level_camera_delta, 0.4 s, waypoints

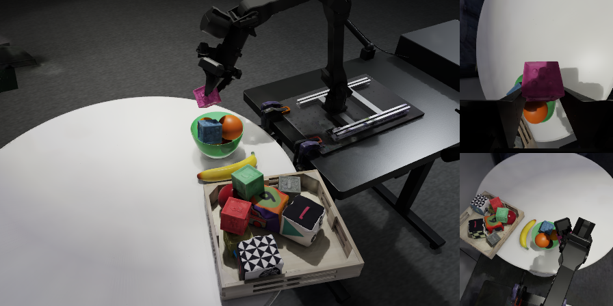R -54 597 915, -43 82 -37, 36 53 77, 47. Camera 741, 0 67 74, 100 0 0

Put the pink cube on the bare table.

R487544544535476534495
